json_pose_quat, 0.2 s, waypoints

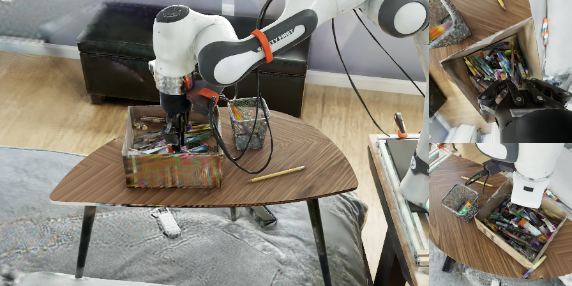R 683 98 88, 0 0 -100, 30 95 0, 21. Camera 600 1157 960, 0 -77 -63, -100 0 1
{"arm": {"position": [0.683, 0.098, 0.088], "rotation": [0.001, -0.154, -0.988, 0.000], "gripper": 0.021}}

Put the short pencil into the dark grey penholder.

{"arm": {"position": [0.684, 0.099, 0.085], "rotation": [0.000, -0.152, -0.988, 0.000]}}
